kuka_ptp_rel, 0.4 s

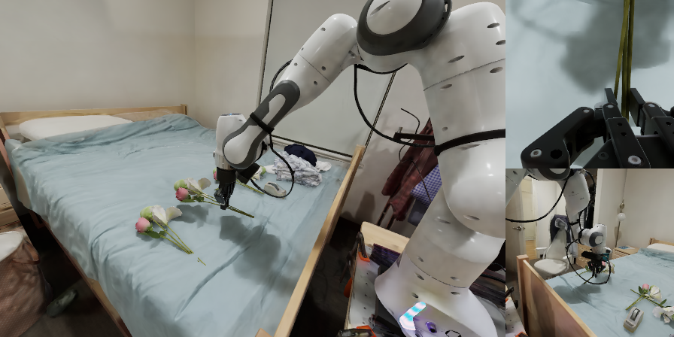R joints -14 31 15 -118 -13 148 -5, 589 22 96, 0 2 -100, -27 96 2, 19. Camera 192 477 537, 48 -77 -42, -82 -57 10

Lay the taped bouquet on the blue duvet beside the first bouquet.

PTP_REL {A1 4.36, A2 7.48, A3 -2.74, A4 4.57, A5 -0.09, A6 3.34, A7 7.10}
GRIP(0.2)
